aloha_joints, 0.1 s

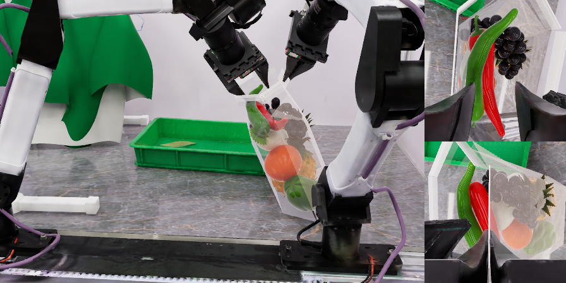R joints 11 56 72 -60 -10 19, 231 -217 281, 67 31 -67, 9 -94 -34, 1. L joints -70 112 114 -54 -33 -84, 229 -149 249, 68 -30 -67, 20 -80 57, 41. Camera -733 -149 489, 93 8 -35, 9 -100 0
[-1.224, 1.963, 1.990, -0.943, -0.570, -1.473, 0.49, 0.187, 0.976, 1.263, -1.045, -0.166, 0.324, 0.02]

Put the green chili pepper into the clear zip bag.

[-1.246, 1.953, 2.105, -1.072, -0.580, -1.487, 0.50, 0.187, 0.976, 1.263, -1.045, -0.166, 0.324, 0.00]
